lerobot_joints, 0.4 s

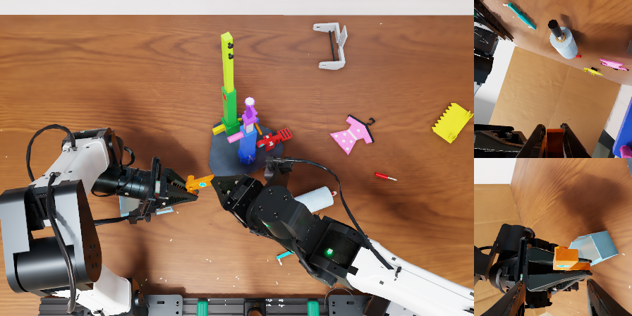R joints 59 70 39 1 5 90, 220 64 203, 54 69 -49, -27 -41 -87, 39. L joints 8 101 53 -72 64 -79, 227 130 134, -9 -92 -39, 94 5 -34, 10. Camera 29 36 909, 33 0 -94, 0 -100 0
{"right_j1.pos": 59.2, "right_j2.pos": 69.6, "right_j3.pos": 39.0, "right_j4.pos": 1.4, "right_j5.pos": 4.8, "right_j6.pos": 90.2, "right_grip.pos": 43, "left_j1.pos": 7.6, "left_j2.pos": 101.0, "left_j3.pos": 52.7, "left_j4.pos": -72.5, "left_j5.pos": 64.2, "left_j6.pos": -79.4, "left_grip.pos": 11}

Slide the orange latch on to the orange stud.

{"right_j1.pos": 59.2, "right_j2.pos": 69.6, "right_j3.pos": 39.0, "right_j4.pos": 1.4, "right_j5.pos": 4.8, "right_j6.pos": 90.2, "right_grip.pos": 43, "left_j1.pos": 7.0, "left_j2.pos": 100.8, "left_j3.pos": 53.8, "left_j4.pos": -72.6, "left_j5.pos": 66.8, "left_j6.pos": -80.0, "left_grip.pos": 0}
